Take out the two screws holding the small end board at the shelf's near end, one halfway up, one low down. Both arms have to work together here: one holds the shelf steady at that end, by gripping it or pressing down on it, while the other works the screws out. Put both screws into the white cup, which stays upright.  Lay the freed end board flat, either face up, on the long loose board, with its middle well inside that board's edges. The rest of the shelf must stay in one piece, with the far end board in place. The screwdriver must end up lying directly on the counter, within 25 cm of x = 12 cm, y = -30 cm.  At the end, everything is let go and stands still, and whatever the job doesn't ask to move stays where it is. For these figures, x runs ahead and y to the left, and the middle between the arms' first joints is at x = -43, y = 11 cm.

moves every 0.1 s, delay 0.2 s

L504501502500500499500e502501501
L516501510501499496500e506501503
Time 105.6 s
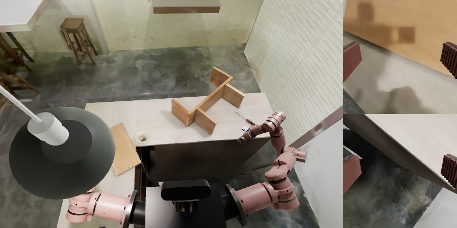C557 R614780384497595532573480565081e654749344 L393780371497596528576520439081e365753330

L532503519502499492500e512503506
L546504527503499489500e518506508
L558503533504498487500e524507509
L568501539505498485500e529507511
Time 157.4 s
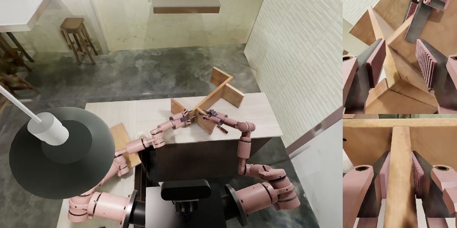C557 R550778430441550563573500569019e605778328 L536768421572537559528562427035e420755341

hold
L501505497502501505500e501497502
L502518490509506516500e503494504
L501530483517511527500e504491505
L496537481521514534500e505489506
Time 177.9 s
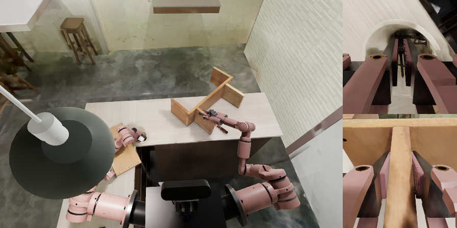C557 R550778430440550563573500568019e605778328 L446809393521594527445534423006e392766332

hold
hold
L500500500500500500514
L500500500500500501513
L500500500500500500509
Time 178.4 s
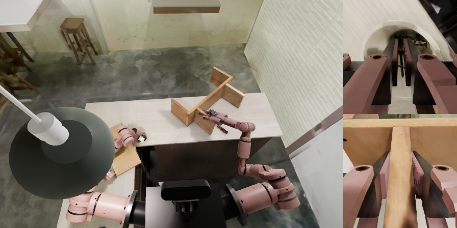C557 R550778430440550563573500568019e605778328 L446810393521594527445534424007e392766331

hold
hold
hold
hold
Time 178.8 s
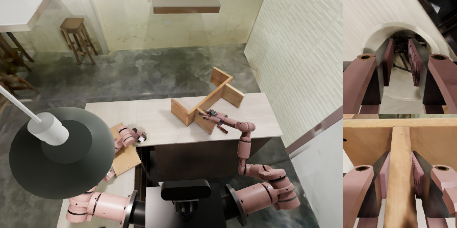C557 R550778430440550563573500568019e605778328 L446810393520594527445534424017e392766331

hold
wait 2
L498487497e500496504
L493465490e500489510
L492460490e500487512
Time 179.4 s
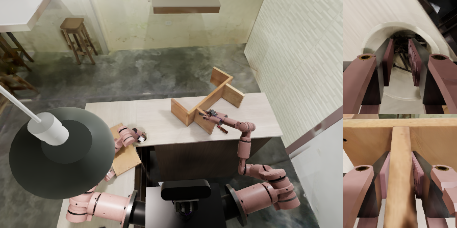C557 R550778430440550563573500568019e605778328 L446809393520594527445534424017e392766332

L496479497e500493506
L499495501
hold
hold
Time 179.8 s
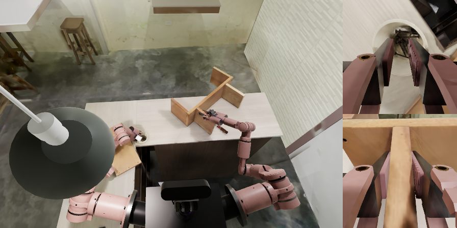C557 R550778430440550563573500568019e605778328 L444798390520594527445534424017e392762335

hold
R500500500500500500540 L500500500500500501538
R500500500500500500540 L500500500500500501538
R500500500500500500533 L501500500500500500527
R500500500500500500514 L500500500500500500509
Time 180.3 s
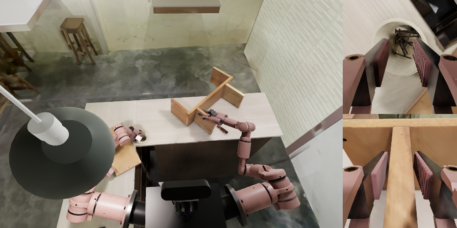C557 R550778430440550563573500568038e605778328 L444798390520594527445534424037e392762335

hold
hold
hold
hold
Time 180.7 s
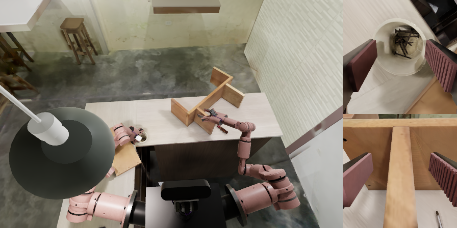C557 R550778430440550563573500568061e603777329 L444798390520594527445534424054e392762335

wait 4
R479477510504500503500e488493507
R440432523511500510500e467480519
R431419520512499512500e463476520
R463457507506499506500e480487510
R492491501
hold
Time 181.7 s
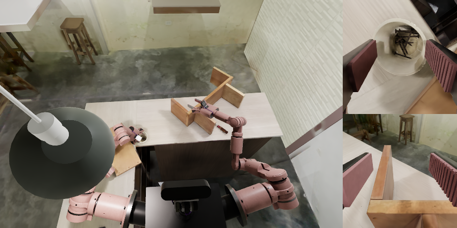C557 R530755436435534568573500569061e594771334 L444798390520594527445534424054e392762335

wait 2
R497504502499500499500e499498502
R490516507494500497500e494492507
R481528511490500495500e489484513
R475536511487500492500e485479516
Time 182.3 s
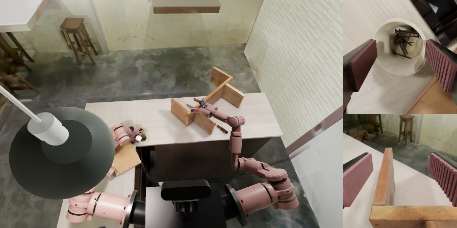C557 R528756437436537568573501568061e592770335 L444798390520594527445534424054e392762335

R473542507486500489500e483474518
R476541503487499487500e483473517
R482537499489499487500e485474514
R489528497492500489500e488479510
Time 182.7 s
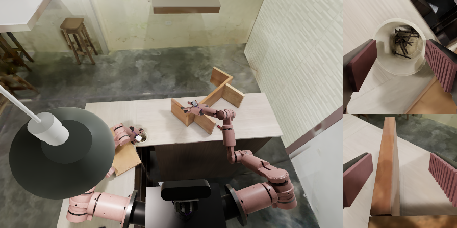C557 R519773441443558559574504568061e587761341 L444798390520594527445534424054e392762335

R495516498496500492500e492487506
R497505499499500497500e497494503
hold
hold
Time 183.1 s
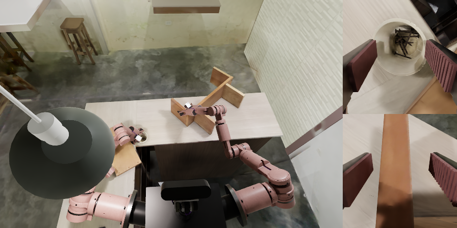C557 R515784441452570553574500567061e582753345 L444798390520594527445534424054e392762335

hold
hold
R500500500500500500475
R499500499500500500475
R499500499500500500460
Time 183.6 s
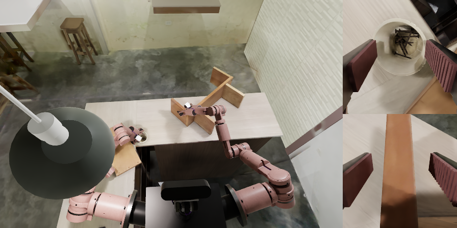C557 R515784440452570553574500567057e582753345 L444798390520594527445534424054e392762335

R500500500500500500462
R500499500500500500473
R500500500500500500482
R500500500500500500482
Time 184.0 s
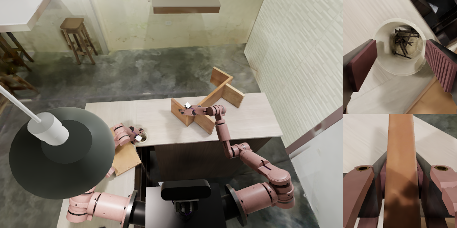C557 R514783440452570552574500567019e582753345 L444798390520594527445534424054e392762335

R500500500500500500482
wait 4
R493495496e495496500
R480484490e487490499
R478481489e486489499
R487488495e492493500
R497497499
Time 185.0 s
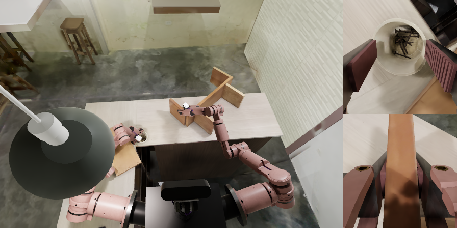C557 R510781437453571552574500567019e580752345 L444798390520594527445534424054e392762335

hold
hold
hold
R499500498499499500490e501500501
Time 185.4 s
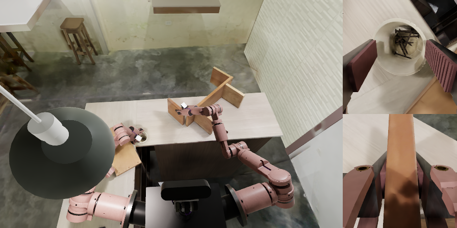C557 R508779437453571552574499567019e578750345 L444798390520594527445534424054e392762335

R496500491498495501490e503501501
R494498483497489503490e506503502
R492495476497485506490e509505502
R491490471498482508490e511506502
R492483467500479509490e512506503
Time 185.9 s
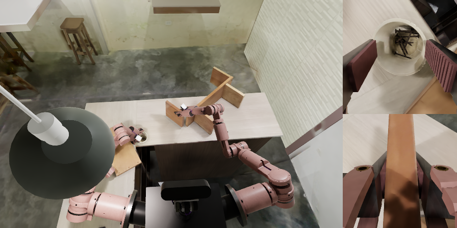C557 R506778431444571543565505576019e580751345 L444798390520594527445534424054e392762335

R495477465502477510490e513505504
R498471465505477512490e513505504
R501467467507478513490e513505503
R505466470508480512490e512504503
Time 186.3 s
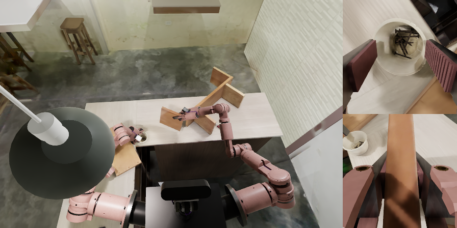C557 R502770416424561522535510593019e585753346 L444798390520594527445534424054e392762335

R507469475508484511490e511504502
R507477481507489509490e508504501
R505487489505494505490e505503500
R502495497502498502490e502501500
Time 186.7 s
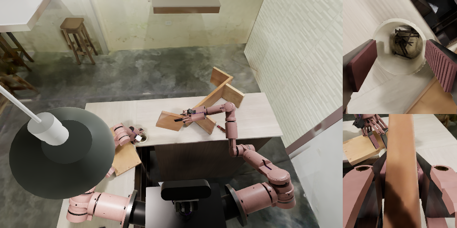C557 R504756403411545505506503600019e589755348 L444798390520594527445534424054e392762335

hold
hold
hold
hold
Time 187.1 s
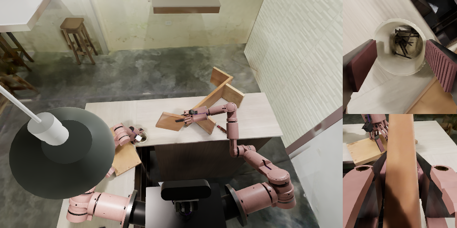C557 R505754401409542503503500600019e590756348 L444798390520594527445534424054e392762335

L501501500499499499500e499500500
L503501502495497496500e500497502
L506500504490494491500e501493505
L512496506486491486500e501490507
L518489507483490481500e502488509
L526478508482489475500e502486509
